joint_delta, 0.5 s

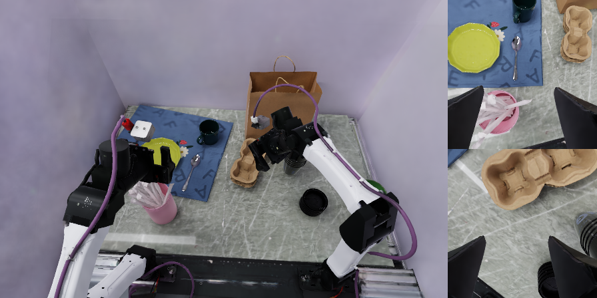R joints 28 102 98 -58 -13 -11, 338 -83 197, 31 42 -85, 70 -71 -9, 78. L joints -11 52 77 -55 3 -4, 235 244 331, 84 -23 -49, -21 -97 10, 87. Camera -120 39 935, 56 3 -83, 5 -100 0

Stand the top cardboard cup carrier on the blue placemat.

R506718755379470264487 L646488513505579603500
